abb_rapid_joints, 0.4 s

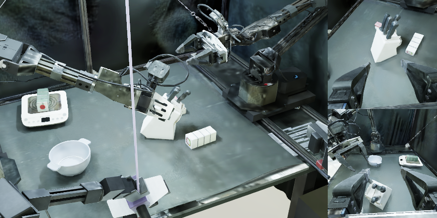R joints -4 -55 75 0 -17 -1, 15 -177 260, 5 100 -6, 100 -5 2, 63. L joints -28 20 2 58 66 -86, -76 -26 174, 59 -54 -60, -77 -61 -21, 63. Camera -1076 450 910, 74 -38 -56, -46 -89 0
T_ROB_R: MoveAbsJ [-3.8,-54.6,74.6,-0.3,-17.4,-0.8], vmax, fine, tool0;
T_ROB_R: g_MoveTo 63.2;
T_ROB_L: MoveAbsJ [-27.9,20.0,2.4,57.9,65.8,-85.6], vmax, fine, tool0;
T_ROB_L: g_MoveTo 62.8;

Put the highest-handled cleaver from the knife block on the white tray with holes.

T_ROB_L: MoveAbsJ [-31.0,24.6,-3.5,63.8,70.1,-85.1], vmax, fine, tool0;
